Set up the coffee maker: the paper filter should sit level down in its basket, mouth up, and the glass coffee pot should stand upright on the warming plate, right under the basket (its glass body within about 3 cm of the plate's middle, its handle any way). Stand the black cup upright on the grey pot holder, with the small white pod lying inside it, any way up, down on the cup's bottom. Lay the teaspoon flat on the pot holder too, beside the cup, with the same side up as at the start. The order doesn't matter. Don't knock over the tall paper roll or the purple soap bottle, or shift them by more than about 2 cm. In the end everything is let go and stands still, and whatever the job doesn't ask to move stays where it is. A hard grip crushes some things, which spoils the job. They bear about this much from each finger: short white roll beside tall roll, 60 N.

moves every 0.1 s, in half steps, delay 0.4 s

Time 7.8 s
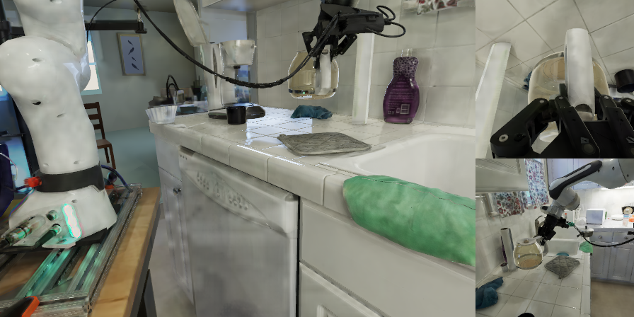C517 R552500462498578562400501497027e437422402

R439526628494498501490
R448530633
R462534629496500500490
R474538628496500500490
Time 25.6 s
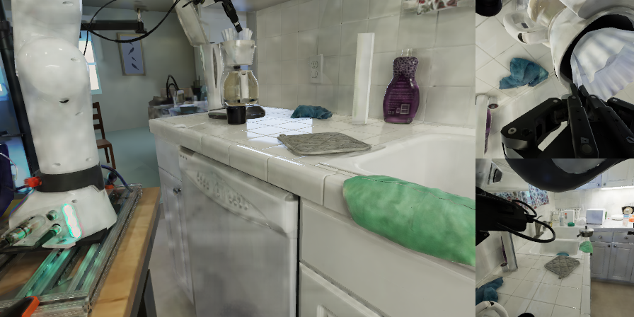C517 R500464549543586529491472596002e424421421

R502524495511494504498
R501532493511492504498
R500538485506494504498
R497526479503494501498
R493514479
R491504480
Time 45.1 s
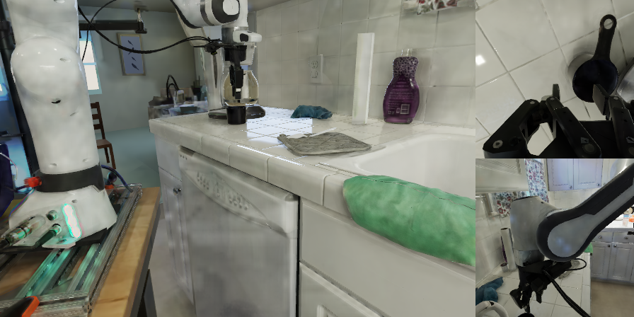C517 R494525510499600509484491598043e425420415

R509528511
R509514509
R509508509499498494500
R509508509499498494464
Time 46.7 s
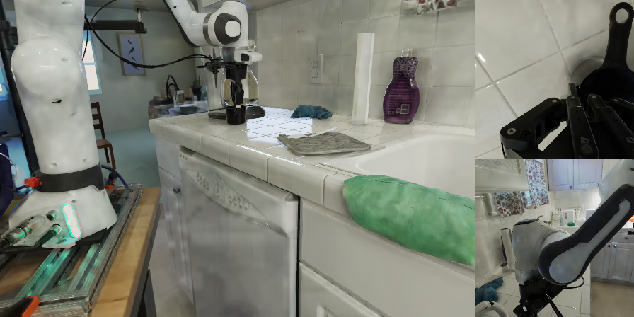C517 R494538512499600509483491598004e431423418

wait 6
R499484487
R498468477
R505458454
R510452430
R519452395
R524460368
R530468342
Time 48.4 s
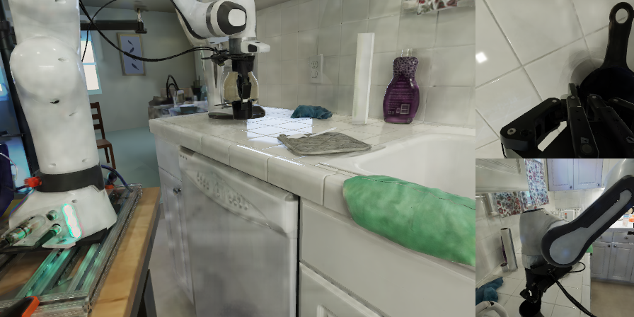C517 R501532500500600508484492598004e426420413

R527480332504496500496
R529482336
R532482338
R536484341
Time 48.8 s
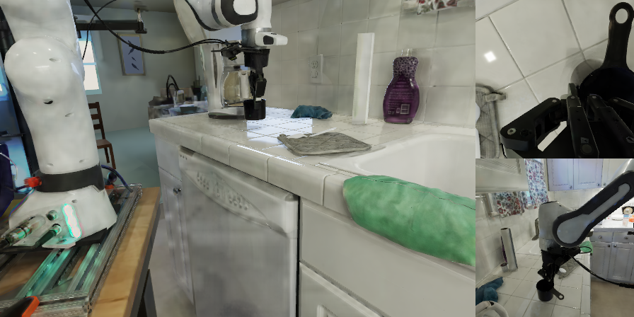C517 R511529475500600508484492598004e421417406

R540484346
R548486353
R557488358
R578492375503496503496
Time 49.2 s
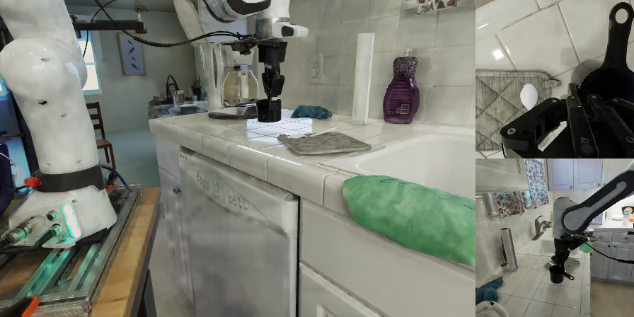C517 R520527450501600508483493598004e418416401

R599500388503496503496
R600520415503496503497
R596538435504496505497
R566558466504496505497
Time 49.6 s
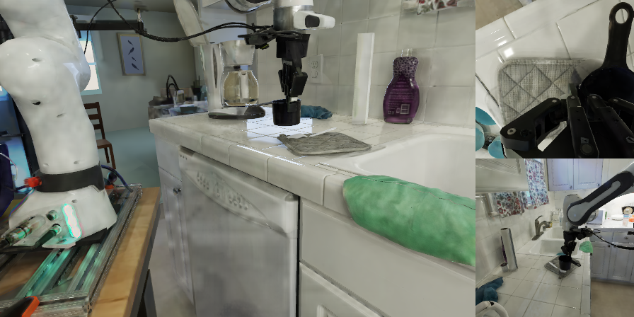C517 R529526427501600508483492598004e419416398

R540568486504496505497
R521558502505498502497
R513542505
R510518507505498498497
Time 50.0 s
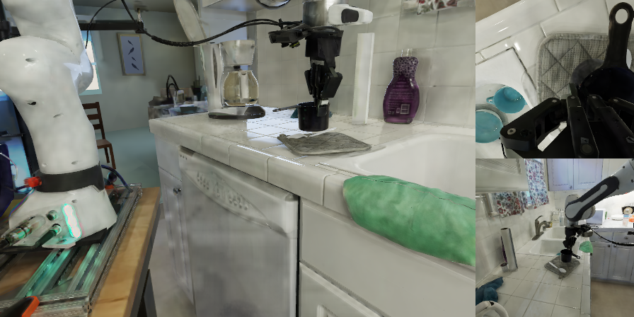C517 R543529411501600508483493598004e430419397

R505510506505498498496
R505510506505498498496
R505510506505500498496
R505510506505500498496
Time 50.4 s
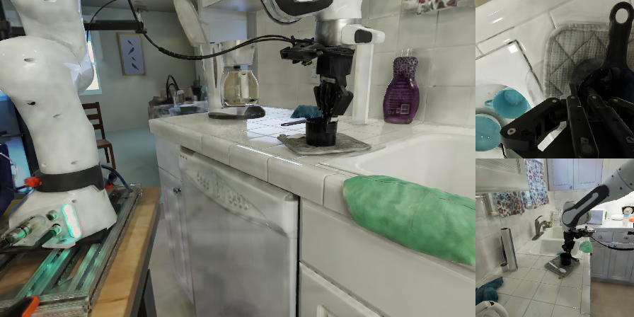C517 R545536411499600507482493598004e437422398

R502510505506500499496
R502510504504500500522
R502510504504500500522
R500510504502500499520
R500502500502500499512
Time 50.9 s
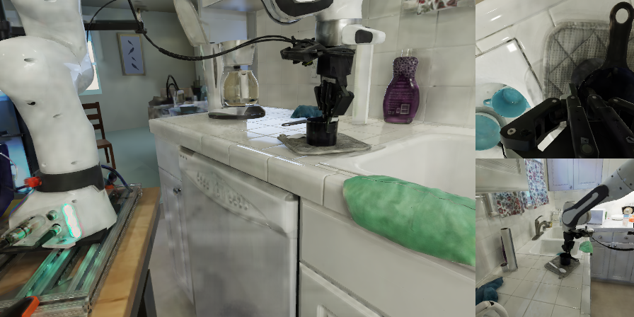C517 R546536411499600508482492598004e437422398

R497494499
R497488497
R497488497
R496488500
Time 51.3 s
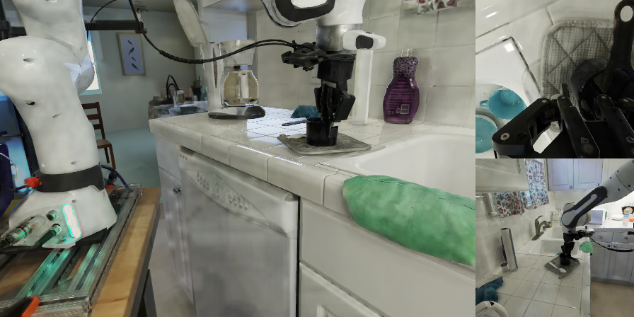C517 R546538412499600509482491598024e438422398

R496490500
R494492501
R494498501
R493500499
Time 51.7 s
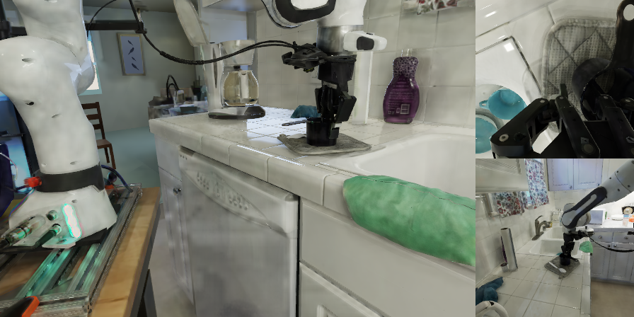C517 R547538411499600510482490598026e439422398

R491504500
R493504499
R494502501
hold
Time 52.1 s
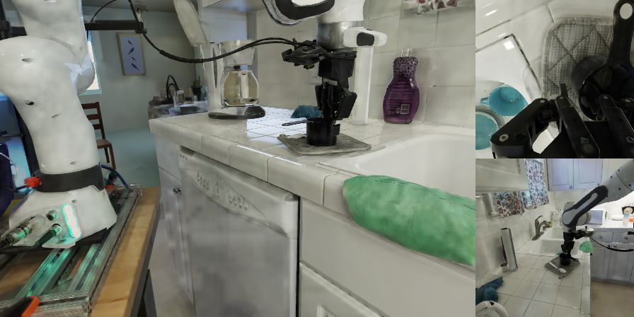C517 R547537411501600510482490598026e438422398

hold
hold
hold
hold
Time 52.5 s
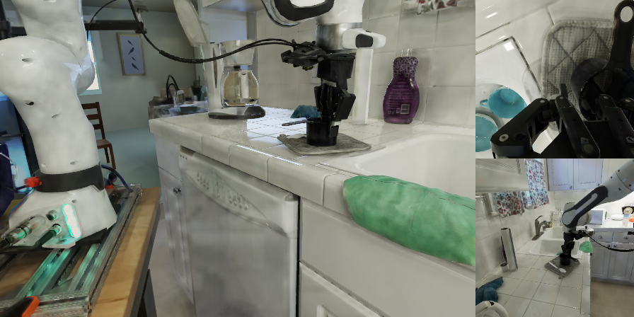C517 R546538411500600510482490598026e438422398

hold
R499480498
R500458496
R503444503
R507436510501504497500
R517442552503512492500
R523450595503520488500
R526462640506526484507
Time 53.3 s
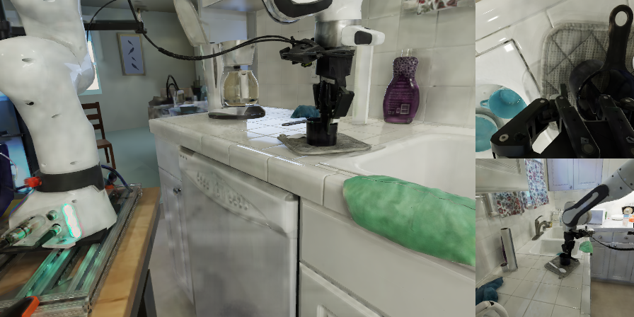C517 R545535412499599510482490598026e436421398

R533468665507532481507
R537476674508534479509
R539480673509536476500
R541484670509536476507
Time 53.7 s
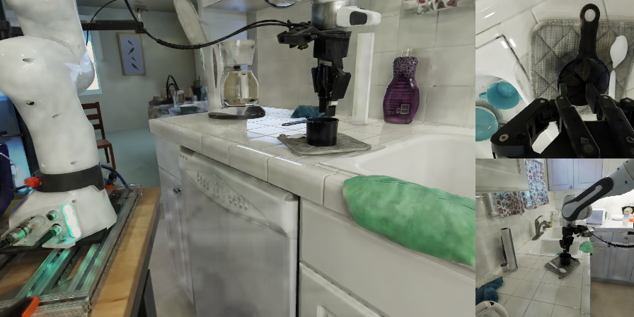C517 R546526419503599512485489598027e432420398

R544490666507538477500
R555496666507542477509
R565500668509544476505
R576506663512548477509
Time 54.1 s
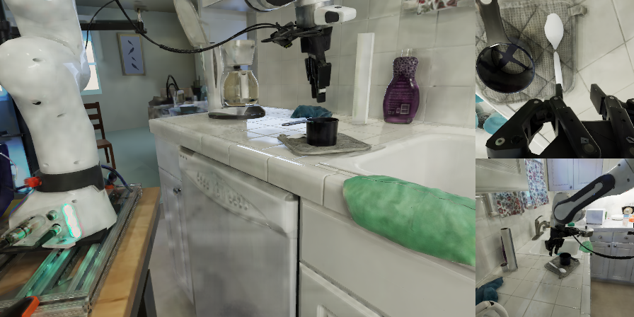C517 R548521446515598516498485599037e431419402

R584512657513552481500
R592518641514556483507
R600522628516558482500
R610526617516562482507
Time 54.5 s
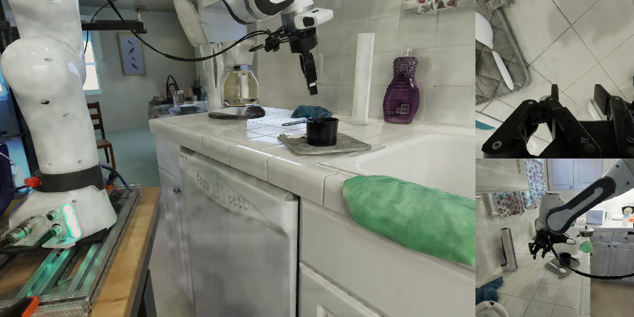C517 R551518470528595515515480597047e433421408

R615530610519566483500
R624536604521570484506
R629540597521574484500
R634546584520578486506
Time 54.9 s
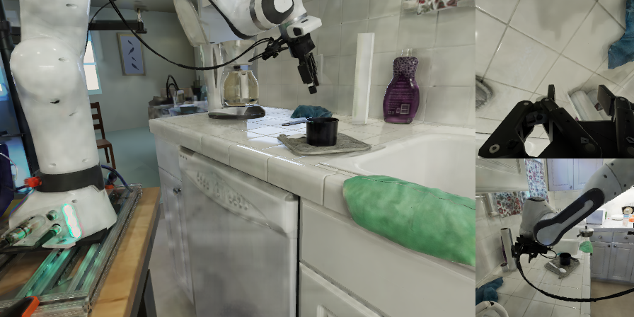C517 R560519491539591512542470586055e442428418

R637550574520582486500
R629546563518574487505
R619544554517566488500
R594536548513550490500
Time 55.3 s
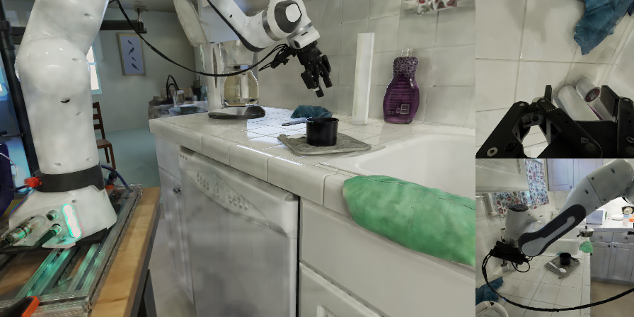C517 R572523501546588508565460565062e450437428

R572526542509536491500
R548518538506522493500
R530510533504512494500
R519508527502506495500
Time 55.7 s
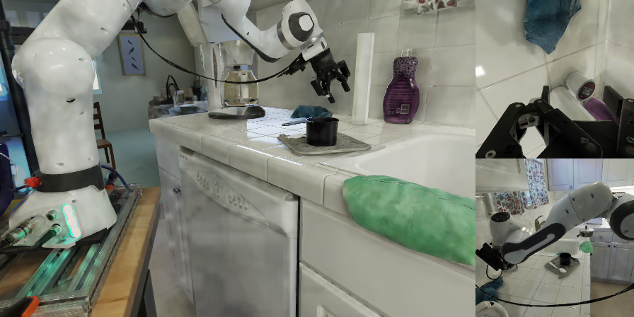C517 R587528506549587499582454534067e458453438

R512506521502504495500
R509508516
R507510515
R506508513
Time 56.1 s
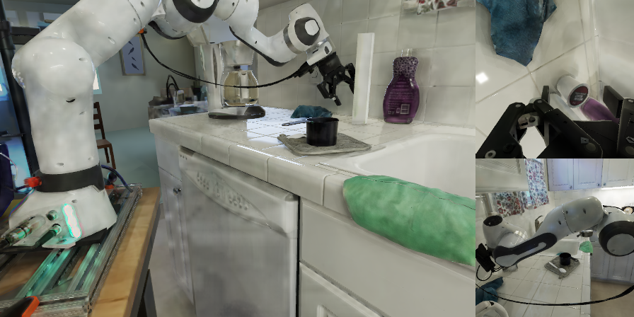C517 R593530509550586496584452524067e463464442

R504504514
R502500510
R502496504
R501496497
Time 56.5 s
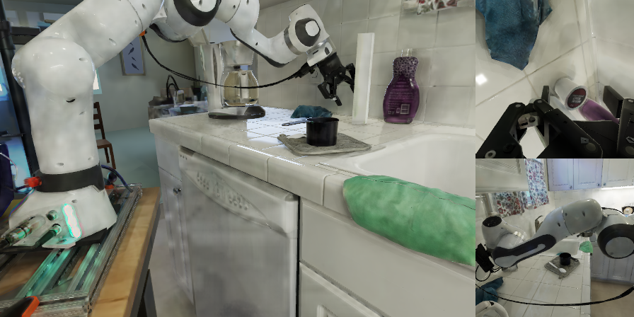C517 R594531510551586496584451522067e464465443

R500498496
R498500496
R497500497
hold
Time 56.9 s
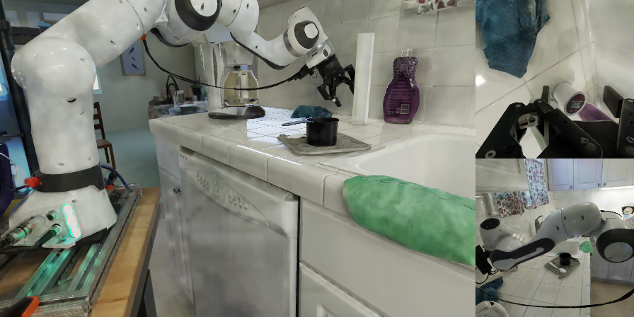C517 R595531512552585496584450522067e464468444

hold
hold
hold
hold
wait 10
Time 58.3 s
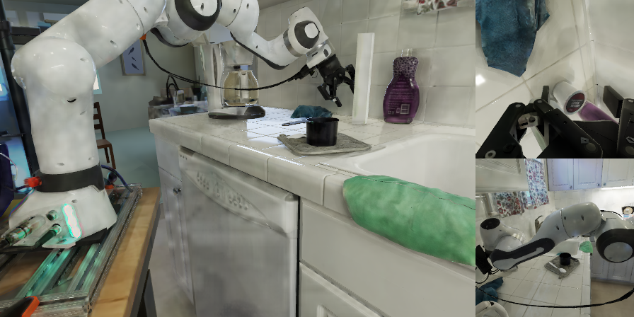C517 R595532511552585495584450522067e464468444

hold
hold
hold
hold
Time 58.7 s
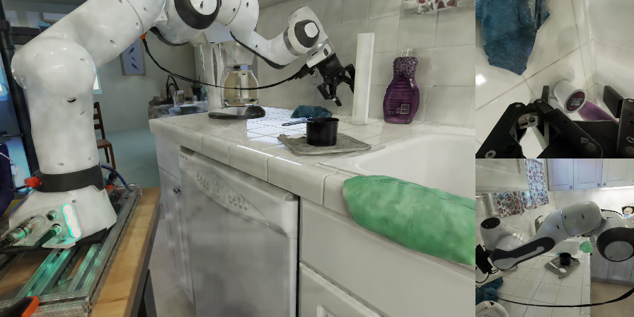C517 R594531511552585495584450522067e464467443

hold
R513508490
R523518479
R536528468
R544534462
R546536471
R542534481501496497500
R537530494
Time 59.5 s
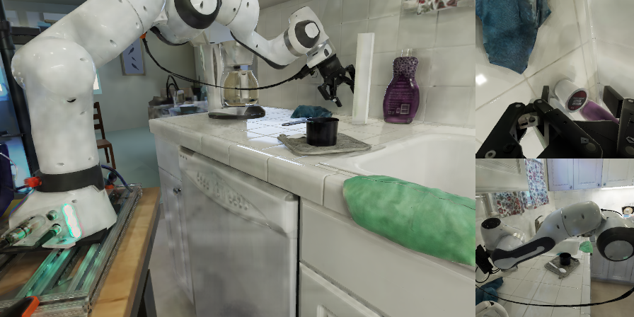C517 R595532509552586495584451521067e464467443

R534526502
R535526509501494497500
R536526508501494497500
R536526508500496496500
